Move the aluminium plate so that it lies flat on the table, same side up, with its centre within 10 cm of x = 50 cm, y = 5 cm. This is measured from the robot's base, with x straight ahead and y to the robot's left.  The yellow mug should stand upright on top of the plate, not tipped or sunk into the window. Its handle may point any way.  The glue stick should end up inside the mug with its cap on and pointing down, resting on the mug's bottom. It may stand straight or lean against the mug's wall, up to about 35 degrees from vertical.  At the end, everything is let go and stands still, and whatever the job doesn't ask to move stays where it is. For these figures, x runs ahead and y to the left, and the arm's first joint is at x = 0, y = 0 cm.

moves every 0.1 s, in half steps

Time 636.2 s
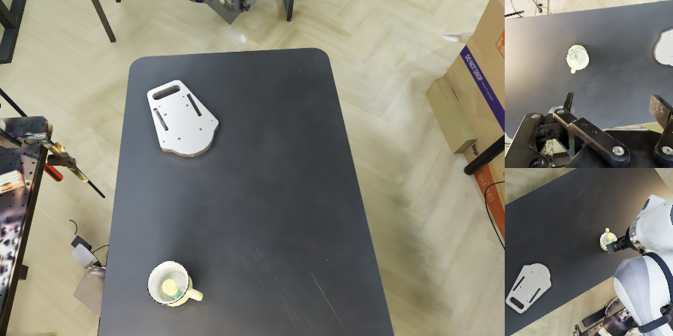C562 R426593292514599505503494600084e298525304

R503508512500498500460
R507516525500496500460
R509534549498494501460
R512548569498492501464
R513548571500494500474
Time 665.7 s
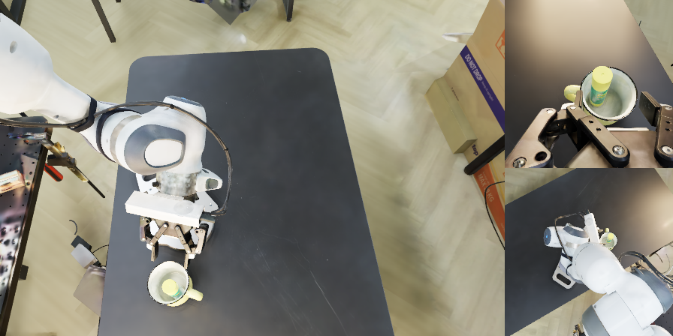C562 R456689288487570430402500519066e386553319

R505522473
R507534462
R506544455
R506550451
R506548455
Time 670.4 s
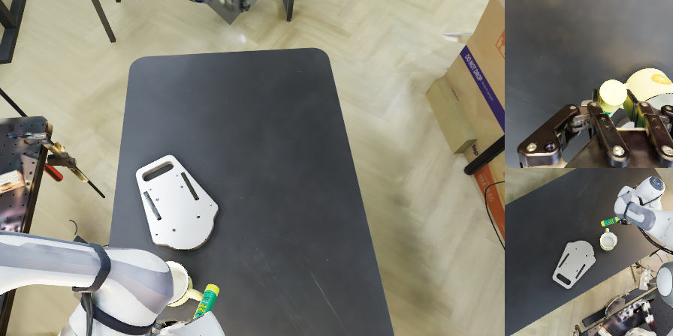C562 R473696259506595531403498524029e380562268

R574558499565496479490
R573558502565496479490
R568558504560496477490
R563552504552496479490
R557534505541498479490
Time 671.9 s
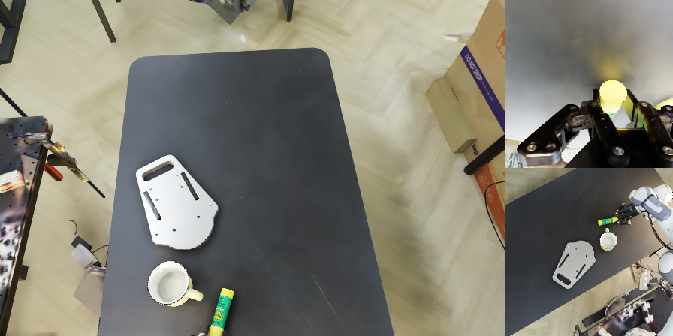C562 R479721258513575565403496524029e383600253

R517498508511498486490
R517498508511498486490
R517498508511498486490
R517498508511498486490
R517498508511498486490
R517498508511498486490
R517498508511498486490
R517498508511498486490
R506498504506500493490
R495498498500502500490
R495498498500502500519
R495498498500502500519
R495500498499500498519
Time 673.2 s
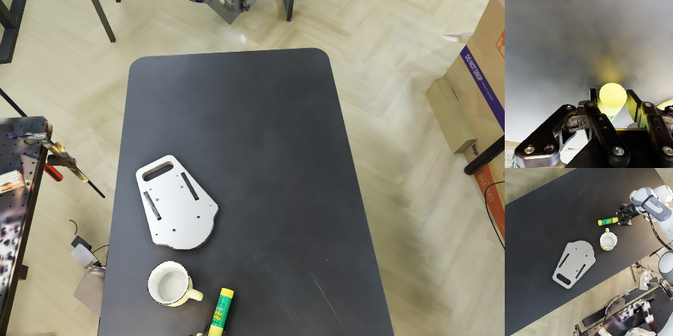C562 R479722258513575565403494525039e383600253

R498494501501498497513
R500500500500500500500
R500500500
hold
R500498500
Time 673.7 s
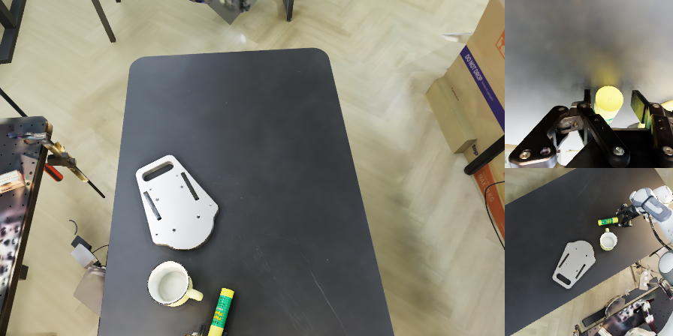C562 R478723258512575565404493526048e383600253

R500496500
R498494501
R498492501
R498490501
R498490501
R494480501
R489470501
R485444500
R480418500
R475386503496498500500
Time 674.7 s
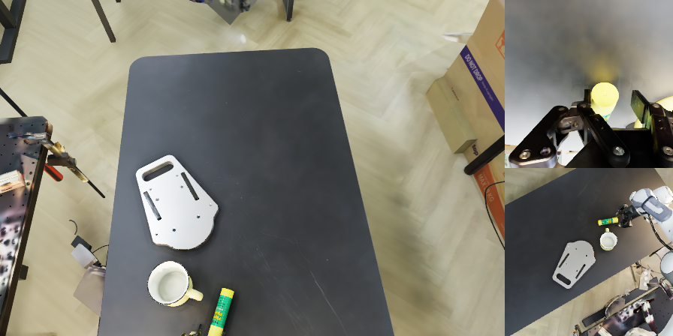C562 R477720258512576563404493527048e382595253

R472360506491496500500
R458350524480496500494
R443350539472494502494
R420364561462494504495
R400380574455492507500
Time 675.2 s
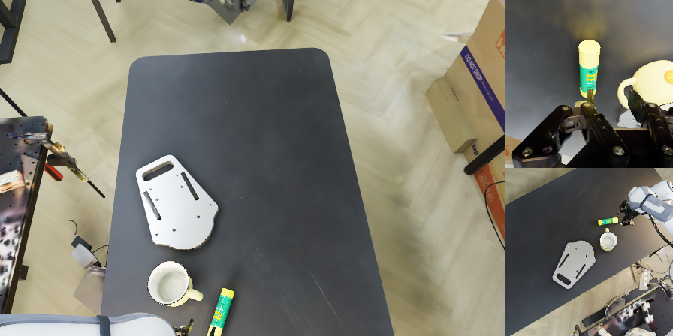C562 R473701261511585551404496527042e378571257

R392404580451492509500
R388420578451492509500
R400436561459494508500
R404450555459496506500
R411460550460496505500
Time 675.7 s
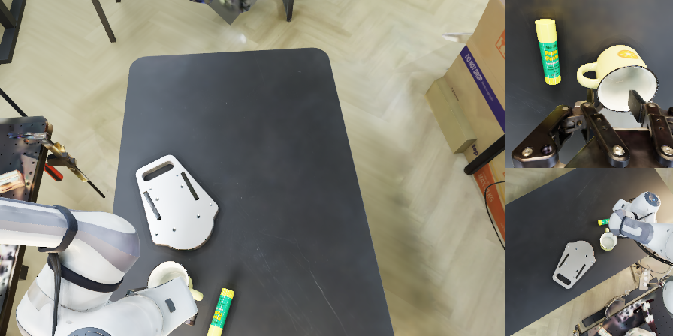C562 R458692274505596527403498526042e373548274

R420468546463496506500
R430476545469496503500
R442480537473496504500
R453486528477496502500
R462488522481496502500
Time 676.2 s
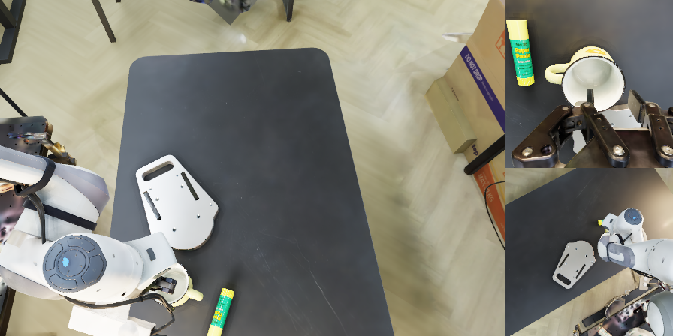C562 R447692281502600509403500524042e371541287

R474486514487498501500
R481488511489498501500
R485488507491498500500
R485490507491498500500
R486492508494498501500
